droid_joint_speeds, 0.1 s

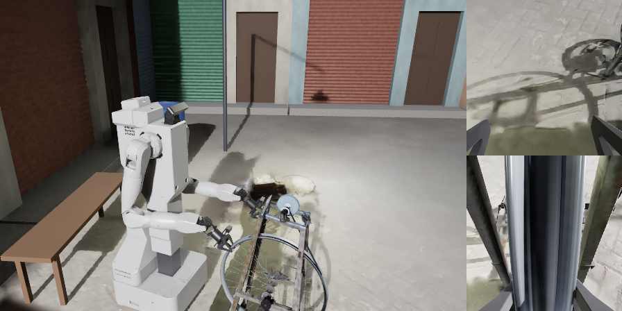R joints 13 -6 14 103 -10 -34 -18, 538 -139 643, 82 -1 -57, 0 -100 3, 41. L joints -6 10 -1 -98 -1 41 -1, 593 292 649, 78 10 -61, -1 -98 -19, 89. Torso joints -400. Base. Camera 1213 -1714 1840, -37 86 -34, 92 39 0

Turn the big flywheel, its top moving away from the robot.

[-0.45, 0.10, -0.06, 0.11, -0.07, -0.67, 0.00, 0.22, 0.00, 0.00, 0.00, 0.00, 0.00, 0.00, 0.00, 0.01, 0.000, 0.000, 0.000, 0.00]
